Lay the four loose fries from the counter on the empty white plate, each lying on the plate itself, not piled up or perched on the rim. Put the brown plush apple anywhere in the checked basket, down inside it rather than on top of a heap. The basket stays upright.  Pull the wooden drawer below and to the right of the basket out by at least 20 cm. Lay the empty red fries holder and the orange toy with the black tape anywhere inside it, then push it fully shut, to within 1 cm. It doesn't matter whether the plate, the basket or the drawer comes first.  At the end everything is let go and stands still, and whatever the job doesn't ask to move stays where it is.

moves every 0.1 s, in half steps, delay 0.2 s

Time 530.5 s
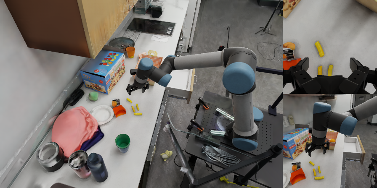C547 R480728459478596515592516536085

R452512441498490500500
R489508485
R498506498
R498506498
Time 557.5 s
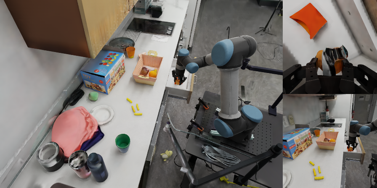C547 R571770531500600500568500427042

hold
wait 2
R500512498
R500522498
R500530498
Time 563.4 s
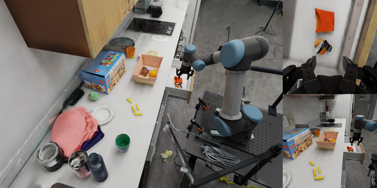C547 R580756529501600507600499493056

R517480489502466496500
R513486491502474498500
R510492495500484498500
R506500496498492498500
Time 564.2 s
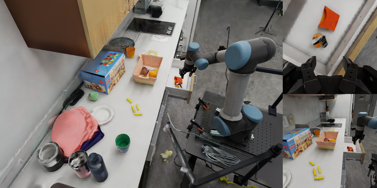C547 R584749527502600510596495527056

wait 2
R502502498
R508502496502492500500
R513502491502484498500
R519500489502474498500
R523496487502466496500
R529496482504460496500
R533496478504454494500
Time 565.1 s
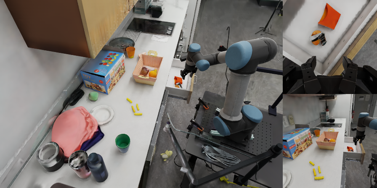C547 R586750526503599510594494535056

R535498476503452492500
R537498476503448492500
R536498474503448492500
R536498474503448492500
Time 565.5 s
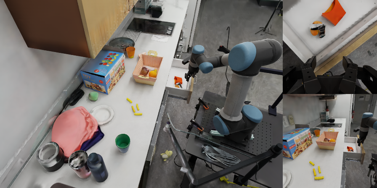C547 R592750521503599513578489562056

R532498474503450490500
R531498476503452492500
R529498476503456492500
R525500478503460492500
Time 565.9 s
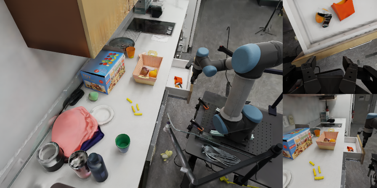C547 R599750517505599515553485583056

R519500481504468494500
R515500487502476496500
R509498491502486498500
R504498498500494498500
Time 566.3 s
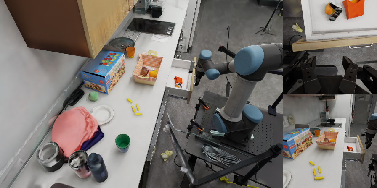C547 R603750513505598518533482593056

hold
hold
hold
hold
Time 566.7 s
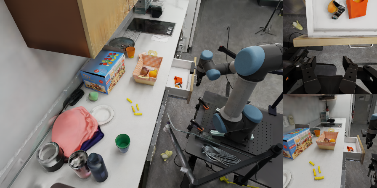C547 R604750512506598518527481594056

R498510500502500500474
R498522500502500500474
R498532500500500500476
R498534498498500500492
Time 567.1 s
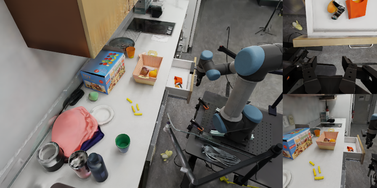C547 R604750512505598518527481594054

R498534498
R498534498
R492532500
R486530501
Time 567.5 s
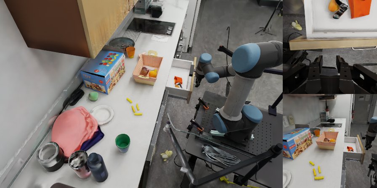C547 R604756513506598518527481594030

R476520503
R472508508
R467502510500500506500
R467504510501498510500
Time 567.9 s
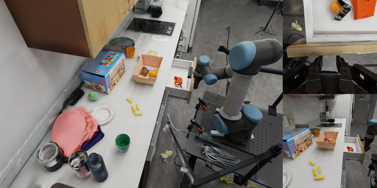C547 R601761513505598518527481594030

R467506510501498514500
R467506510501498516500
R467506510499498516500
R467506510499498516500
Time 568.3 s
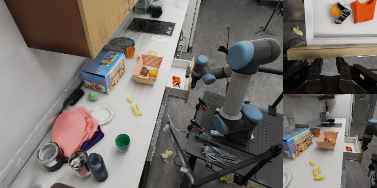C547 R596761515500598519527482595030

R467508510499498514500
R467508512501500516500
R467506512501500516500
R467506512499500516500
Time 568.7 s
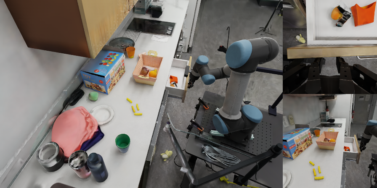C547 R591762516491598518528485595030

R467506510499498514500
R467506510499498514500
R467506510501498516500
R465506512501500516500
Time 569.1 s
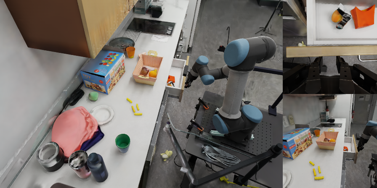C547 R585763518482597518529488595030

R465506512499500516500
R467506510499498514500
R467506510499498516500
R467506510501498516500
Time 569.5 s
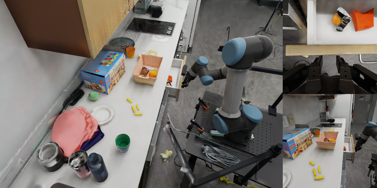C547 R578764520472594518529490595030

R467506512499500516500
R467504510499498514500
R467506512499498514500
R467506510501498516500
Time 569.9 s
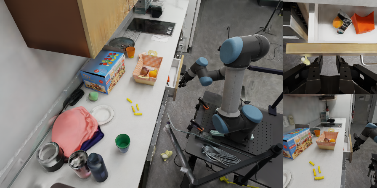C547 R572765521463591518529493596030

R467506510501500516500
R467504510499500516500
R467506510499498514500
R467506510499498516500
